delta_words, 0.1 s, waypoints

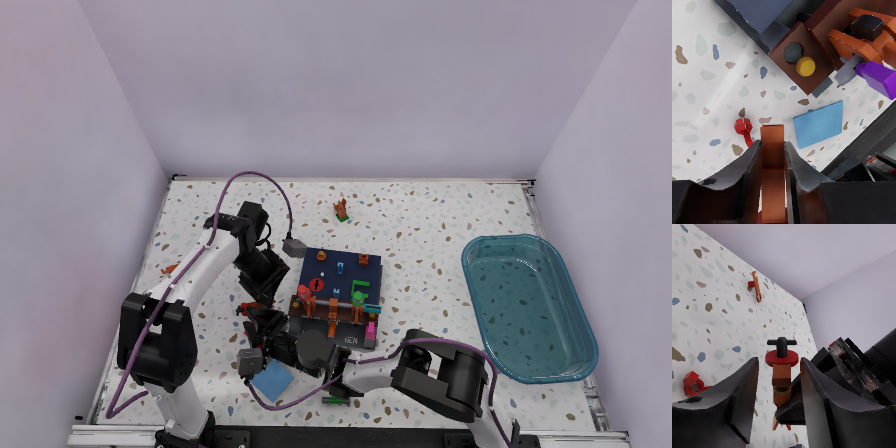R -196 845 332, -91 0 41, 24 -81 53, 34. L -165 880 388, 36 93 -8, 62 -30 -72, 17. Camera 996, -1 83 56, 100 1 0

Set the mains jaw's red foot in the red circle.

R tipaway 0 open 1 L right 0 tipaway 0 close 17
